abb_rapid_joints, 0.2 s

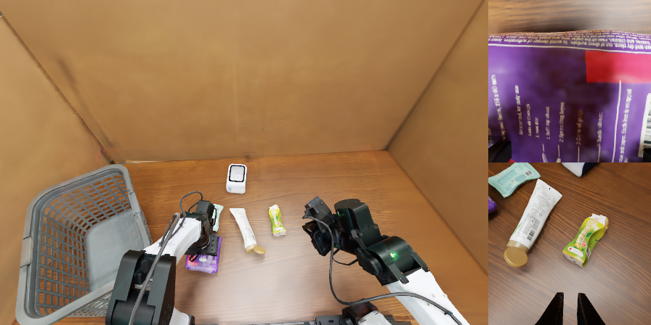R joints 19 50 53 -52 -12 -11, 232 -134 245, 57 40 -72, 58 -82 0, 11. L joints -11 92 50 -48 -5 -6, 254 210 48, 4 7 -100, -9 -99 -8, 67. Camera -40 59 851, 67 -2 -74, -5 -100 -2
T_ROB_R: MoveAbsJ [18.9,49.9,53.3,-51.9,-11.9,-11.0], vmax, fine, tool0;
T_ROB_R: g_MoveTo 10.9;
T_ROB_L: MoveAbsJ [-10.7,91.6,50.4,-47.7,-4.8,-6.3], vmax, fine, tool0;
T_ROB_L: g_MoveTo 66.6;

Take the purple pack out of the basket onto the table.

T_ROB_R: g_MoveTo 10.2;
T_ROB_L: MoveAbsJ [-11.5,91.8,50.2,-47.1,-4.4,-5.1], vmax, fine, tool0;
T_ROB_L: g_MoveTo 61.5;
